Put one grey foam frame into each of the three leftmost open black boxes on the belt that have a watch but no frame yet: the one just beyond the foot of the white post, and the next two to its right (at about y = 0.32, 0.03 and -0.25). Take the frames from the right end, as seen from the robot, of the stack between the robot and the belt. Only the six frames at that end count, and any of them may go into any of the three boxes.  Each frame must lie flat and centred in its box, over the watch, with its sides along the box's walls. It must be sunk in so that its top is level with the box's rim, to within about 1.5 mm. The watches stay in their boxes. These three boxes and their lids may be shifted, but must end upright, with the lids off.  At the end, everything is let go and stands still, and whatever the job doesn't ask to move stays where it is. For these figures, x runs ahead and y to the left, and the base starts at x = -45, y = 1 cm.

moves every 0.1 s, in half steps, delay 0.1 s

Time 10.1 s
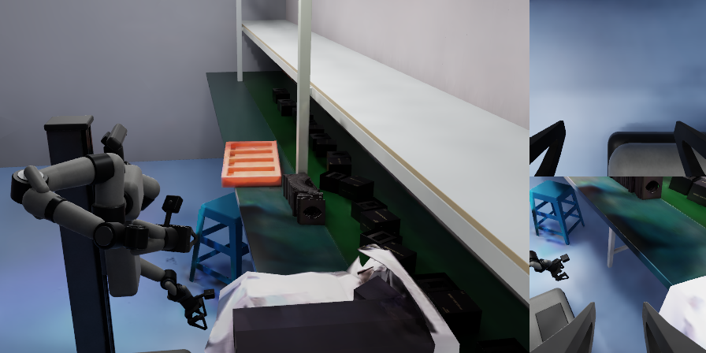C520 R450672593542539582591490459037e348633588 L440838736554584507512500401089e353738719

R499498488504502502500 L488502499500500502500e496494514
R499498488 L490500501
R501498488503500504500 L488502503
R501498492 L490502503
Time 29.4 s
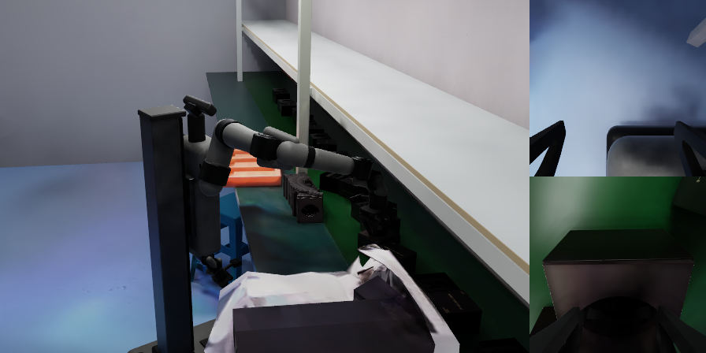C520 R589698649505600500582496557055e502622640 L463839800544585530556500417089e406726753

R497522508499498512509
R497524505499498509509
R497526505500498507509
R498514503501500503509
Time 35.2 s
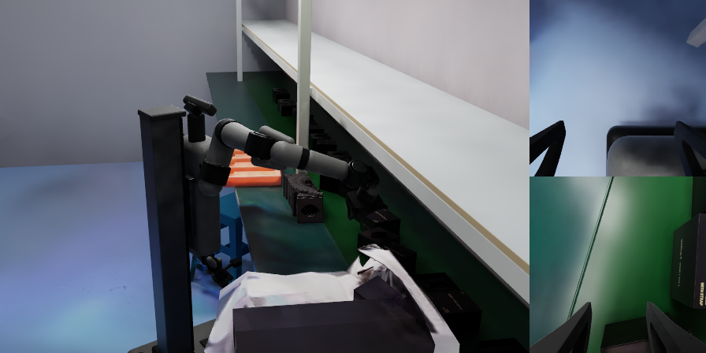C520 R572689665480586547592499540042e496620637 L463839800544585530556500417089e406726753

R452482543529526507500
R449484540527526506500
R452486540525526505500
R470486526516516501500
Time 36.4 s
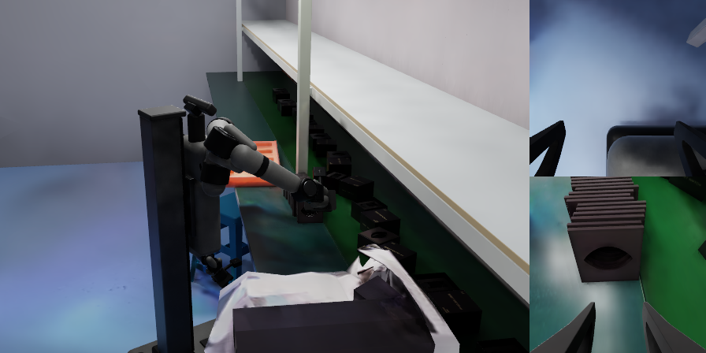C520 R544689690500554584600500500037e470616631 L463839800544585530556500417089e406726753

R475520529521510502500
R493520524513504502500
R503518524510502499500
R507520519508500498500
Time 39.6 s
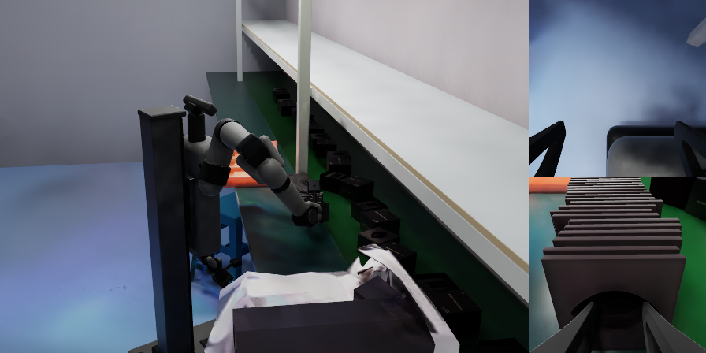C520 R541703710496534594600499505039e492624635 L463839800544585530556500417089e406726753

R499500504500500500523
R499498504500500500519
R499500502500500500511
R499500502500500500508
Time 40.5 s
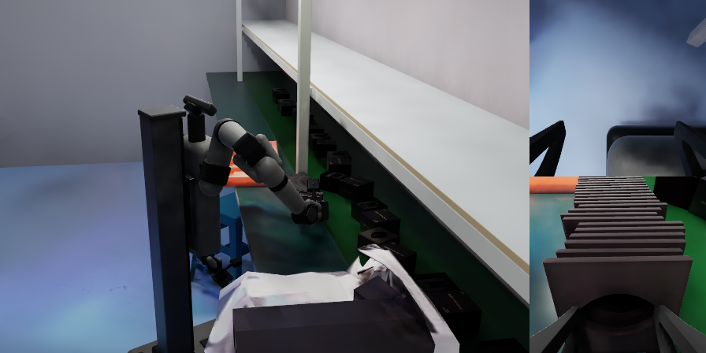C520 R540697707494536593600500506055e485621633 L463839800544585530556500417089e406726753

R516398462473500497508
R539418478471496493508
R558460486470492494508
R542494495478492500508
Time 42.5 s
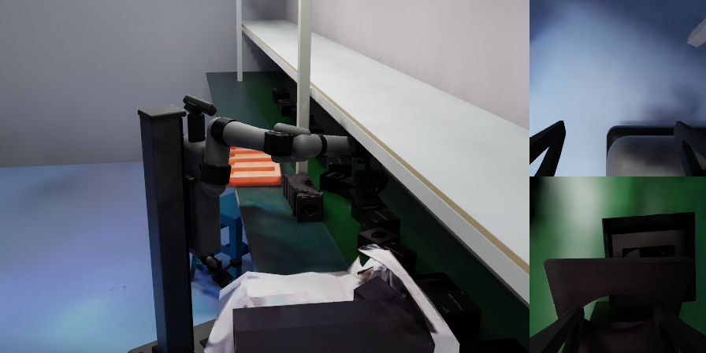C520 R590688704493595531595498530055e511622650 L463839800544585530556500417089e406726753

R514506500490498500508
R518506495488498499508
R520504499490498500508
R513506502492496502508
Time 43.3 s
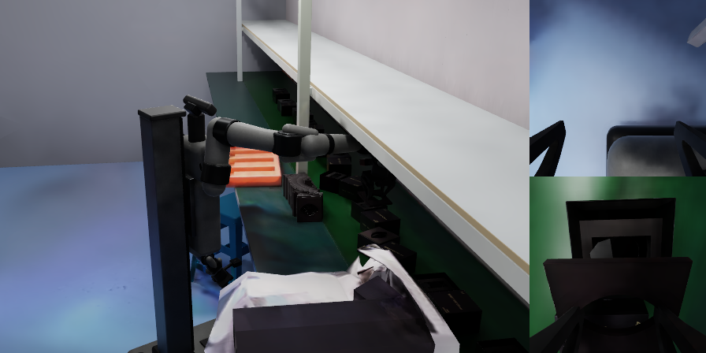C520 R597689705495598519594499534055e517625657 L463839800544585530556500417089e406726753

R504504498494498501508
R501500496499500502508
R498500496499500502508
R499500494499500502508
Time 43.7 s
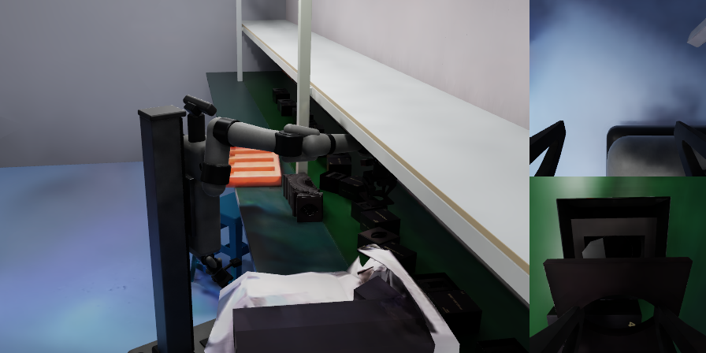C520 R597690705495598517594499534055e518625659 L463839800544585530556500417089e406726753

R497500493499500502508
R498500496499500502508
R498500496499500502508
R498500496499500502508
R499500497499500502508
R501498498500500500508
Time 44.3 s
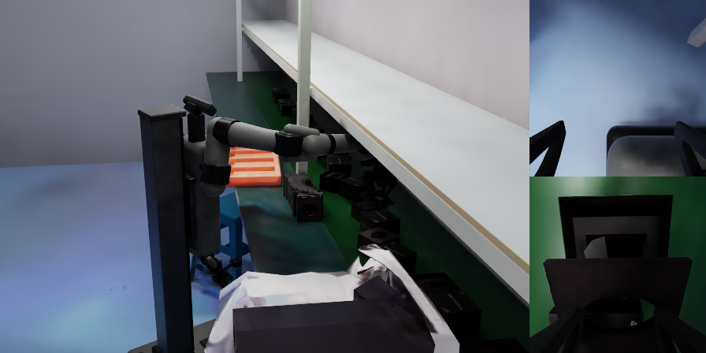C520 R597690705494598516594500534055e518625659 L463839800544585530556500417089e406726753

R500500500500500500508
R499500502500500500508
R499500502500500500508
R497500512494500491508
R494502523488498482508
R493502532485496480508
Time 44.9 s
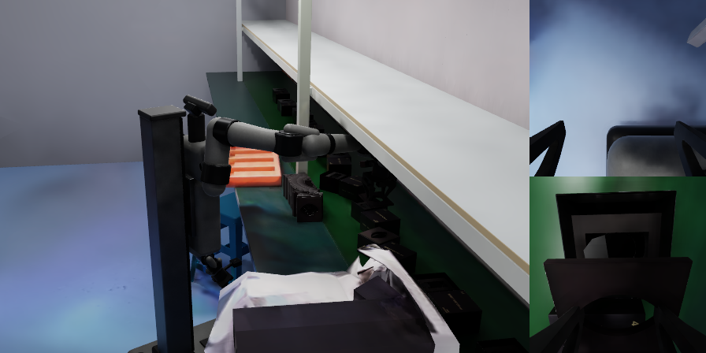C520 R596692706498599511594498535055e517624659 L463839800544585530556500417089e406726753

R498496528484500477508
R497500529484500477508
R493504532483498479508
R497502527486498481508
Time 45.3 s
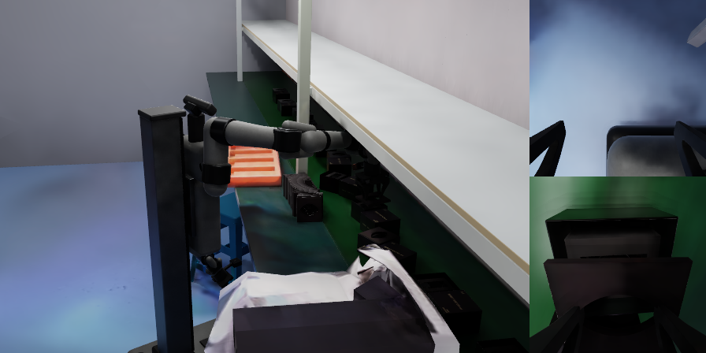C520 R595693711512599499593489535055e517622660 L463839800544585530556500417089e406726753

R496498524488496485508
R499506512494498491508
R500516507499500497508
R500520500500502500508
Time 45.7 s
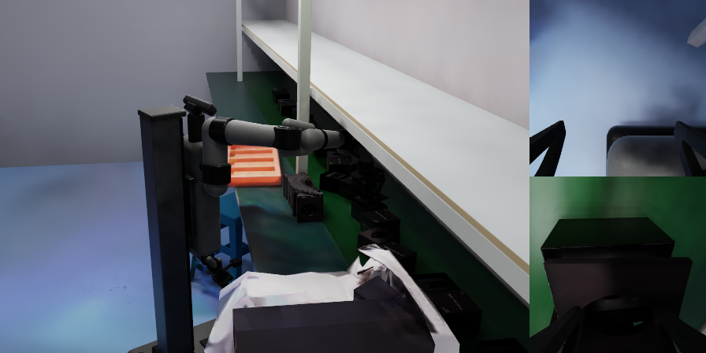C520 R595693714519598494591485538055e517622662 L463839800544585530556500417089e406726753

R497520501500502500508
R496516502500500500508
R494510501501500498508
R492504504501500498508
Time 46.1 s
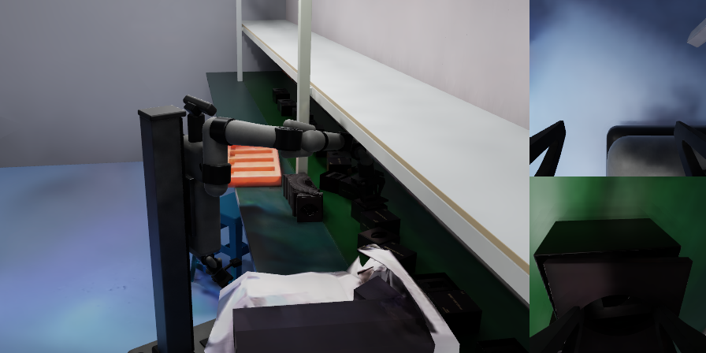C520 R594696714519598494591484537055e517623662 L463839800544585530556500417089e406726753

R491500503501500498508
R493502500502502504508
R489508502504502512508
R489510502506502516508
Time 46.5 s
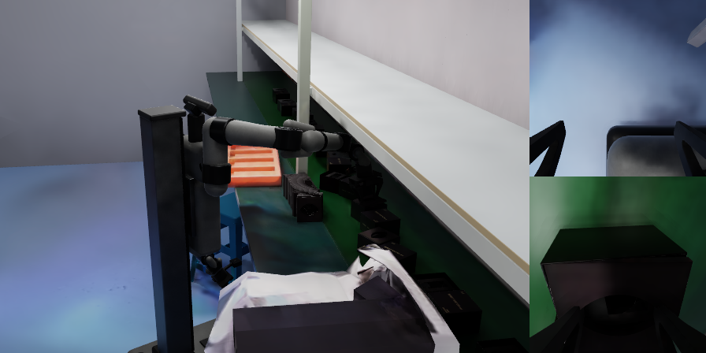C520 R593697715518598495592485537055e517623662 L463839800544585530556500417089e406726753

R491512503506502516508
R488514504507500519508
R487516505507500522508
R488520504505500518508
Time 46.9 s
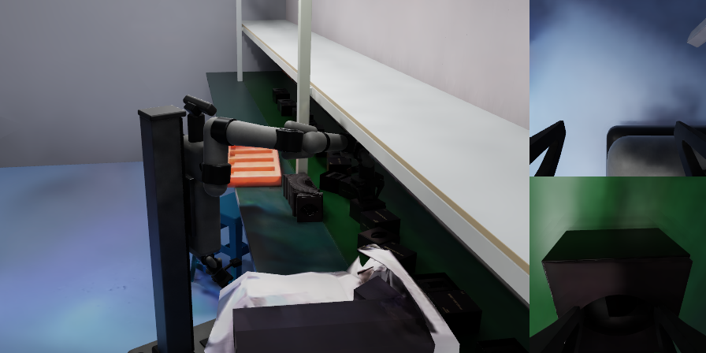C520 R592698715506600500593495536055e518624663 L463839800544585530556500417089e406726753

R491522503502500511508
R492524504502500508508
R493528503500498507508
R496516499498498503508
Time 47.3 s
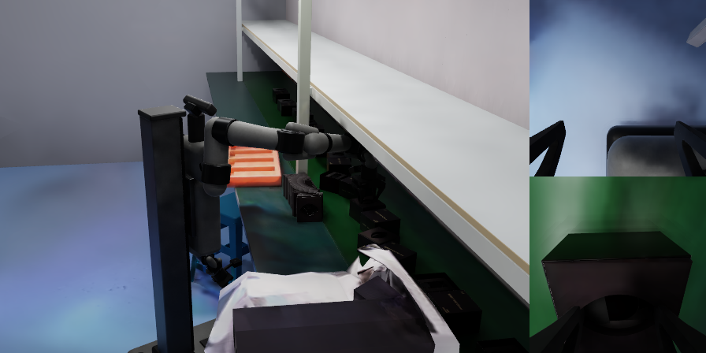C520 R592698715502600502594497535055e519625663 L463839800544585530555500417089e406726753

R495506497497500498508
R494506498498500499491
R495506497498500499491
R497506498500500500494
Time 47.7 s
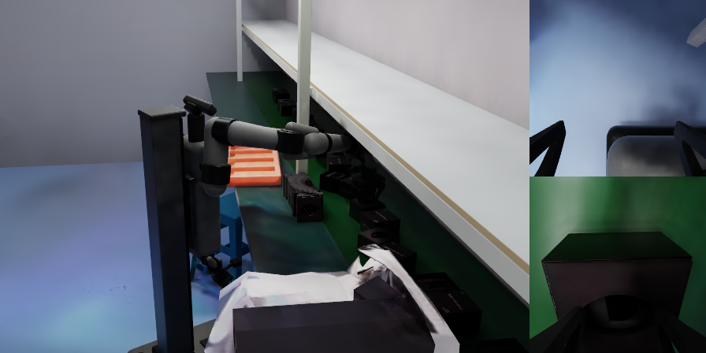C520 R592699715503600501593497536047e519625663 L463839800544585530555500417089e406726753

hold
hold
hold
R500500500
hold
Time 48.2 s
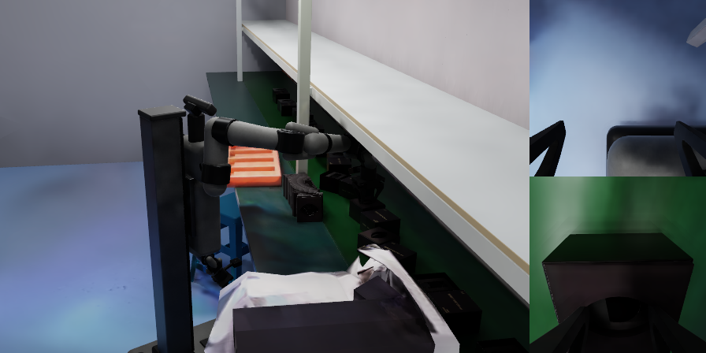C520 R592699715503600501593497536047e519625663 L463839800544585530555500417089e406726753

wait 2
R500488500
R500476500
R501468498498498503500
R501464496498498506500
R504474498499500504506
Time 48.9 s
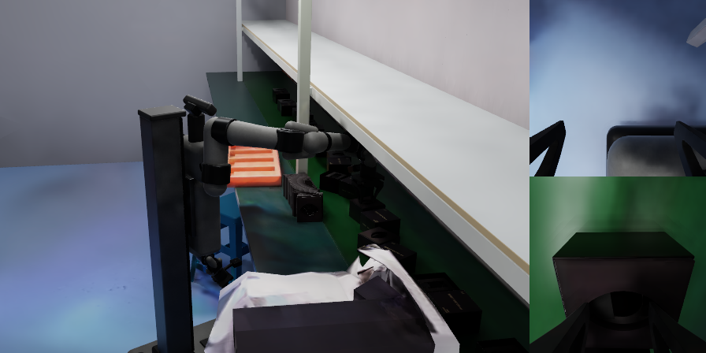C520 R591696714500600500593500536047e519624663 L463839800544585530555500417089e406726753

R502482504500500500506
R501490506500498500522
R501494506500498500519
R499504504500498500510
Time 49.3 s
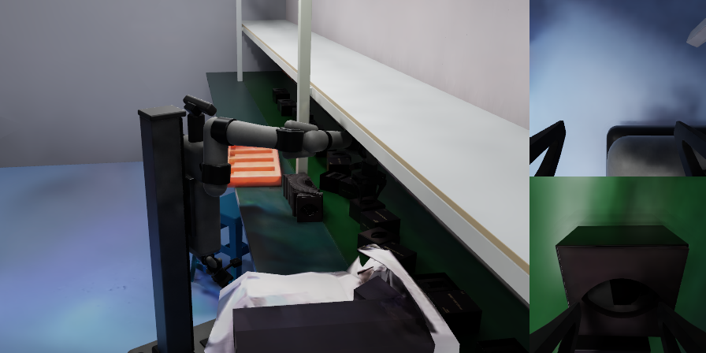C520 R592695714500600500593500536065e518623663 L463839800544585530555500417089e406726753

R498512503
R499516504
R498522503499500502500
R496516502
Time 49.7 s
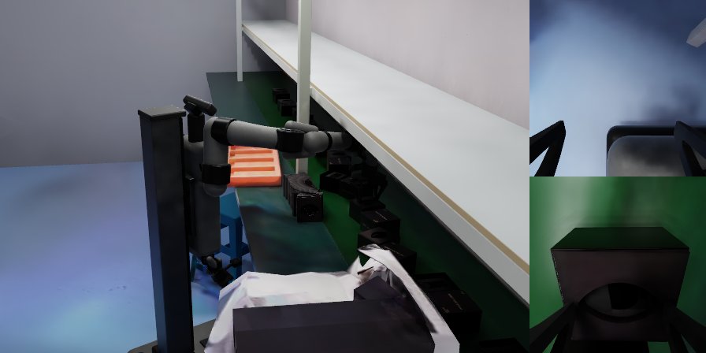C520 R592697714501600500593499536070e519624663 L463839800544585530555500417089e406726753

R496516502
R494520501499498504500
R494526498
R491530499
R491532499498500506500
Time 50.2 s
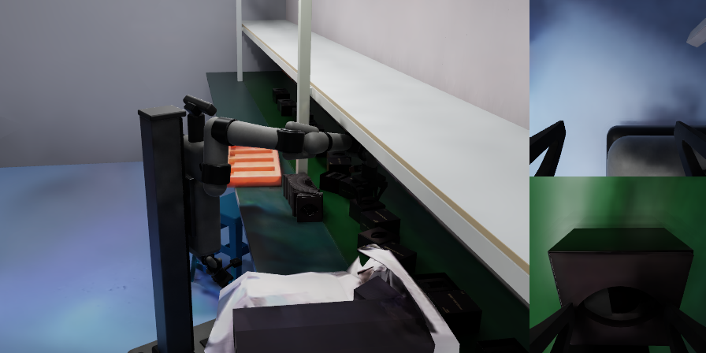C520 R592697714501600500593499536070e519624663 L463839800544585530555500417089e406726753

R492534494498500506500
R491536496498500506500
R491536496497498505500
R491534496497498505500
R491534496497500505500
R489534495498500506500
R491534496498498506500
R491534496497498505500
R489534495497500505500
R489534495497500505500
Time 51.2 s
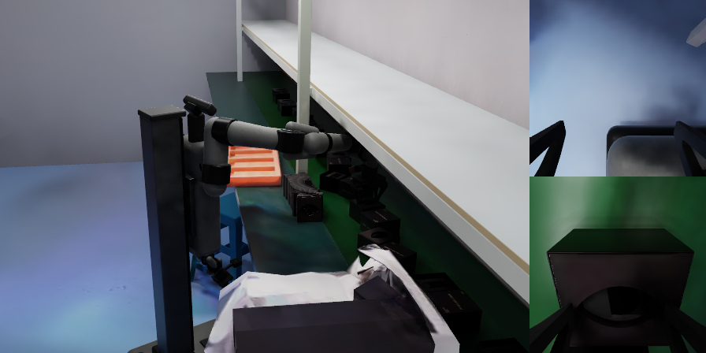C520 R592697714501600501593499536070e519624663 L463839800544585529555500417089e406726753

R492534494497500505500
R495512497498500503500
R499492502500500500500
R499478502
R499464502
R490464501513500506493
R483468500528500512494
R477474487534502513489
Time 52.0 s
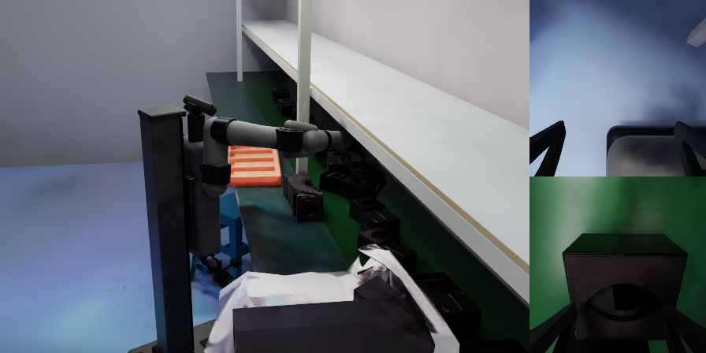C520 R590693716497600507593500537065e518623662 L463839800544585530556500417089e406726753

R475478480534504511493
R462482477534508511490
R455480477534512511494
R450482471533514508491
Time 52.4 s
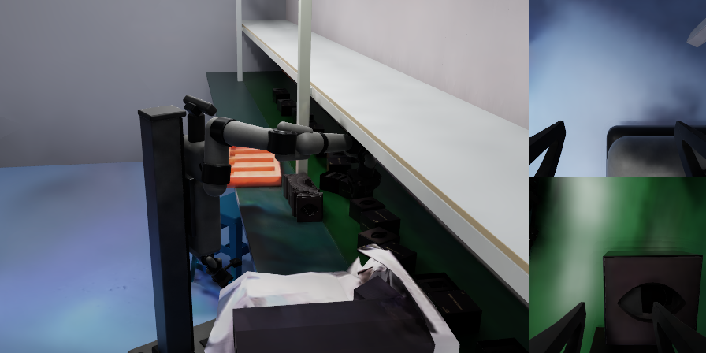C520 R581689713489593534594499533049e510621651 L463839800544585530556500417089e406726753

R446486469532514510494
R445486468532514510492
R445484470533514508495
R441488470534514506495
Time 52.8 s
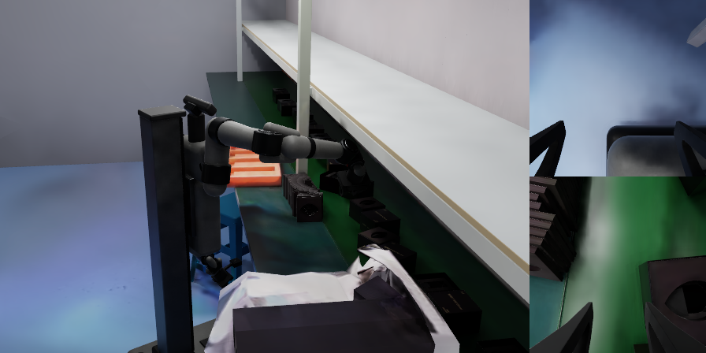C520 R569687708486581556597500525038e499619641 L463839800544585530556500417089e406726753

R440490467533514505500
R465492476519510503500
R466494479518510502500
R450490481526510501500
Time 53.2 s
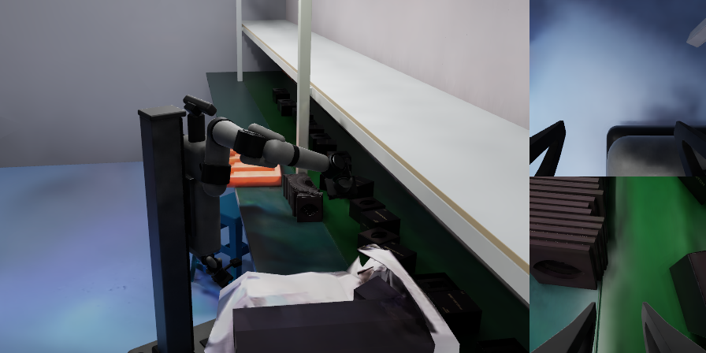C520 R559687704488570571598499518036e487618635 L463839800544585530556500417089e406726753

R455498477519510503500
R463494473521512502500
R451490479527512499500
R454502476521510502500
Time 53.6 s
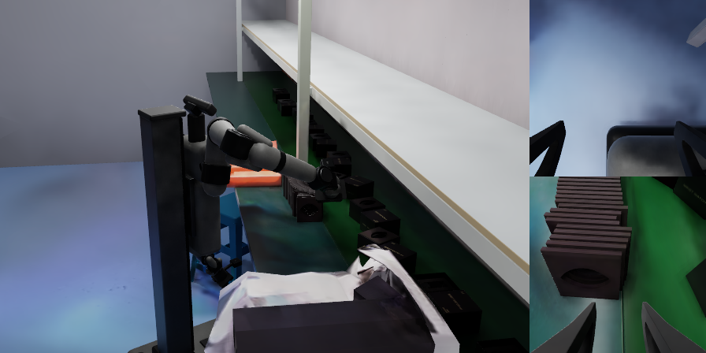C520 R547688700491556582599500511036e479618632 L463839800544585530556500417089e406726753

R469514482523510501500
R473520494529508500500
R475532490518506505500
R496524502510502499500
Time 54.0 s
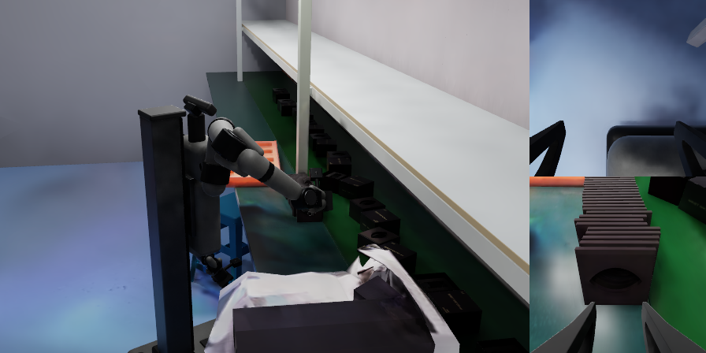C520 R540693696494543590600502505036e476618631 L463839800544585530556500417089e406726753

R508514520509500497500
R502520523507500500500
R498520513504500501500
R502514511506500499500
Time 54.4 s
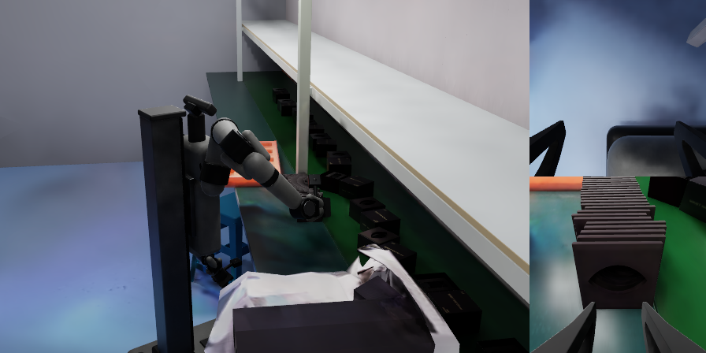C520 R540695700495538592600500505036e481620632 L463839800544585530556500417089e406726753

R503512509
R502512508
R503508509503498499500
R503510509506498499500
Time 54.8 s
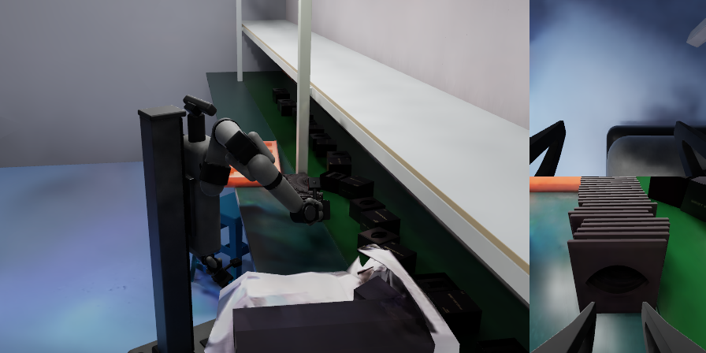C520 R540698702495536593600499505036e484621633 L463839800544585530556500417089e406726753

R503508507
R503504502
R504498501
R504498501
